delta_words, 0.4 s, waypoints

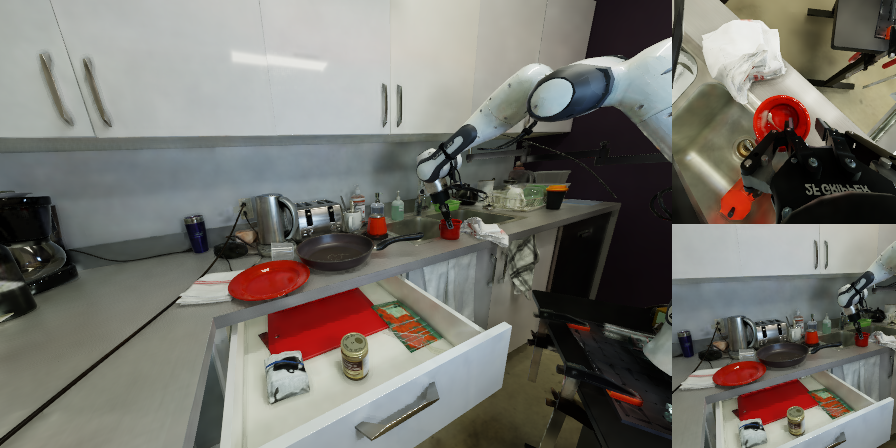R 496 277 913, 31 94 -15, -43 -1 -90, 44. Camera 351, -2 25 97, 100 7 0

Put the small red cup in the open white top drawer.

R right 1 down 9 near 4 cw 1 close 3
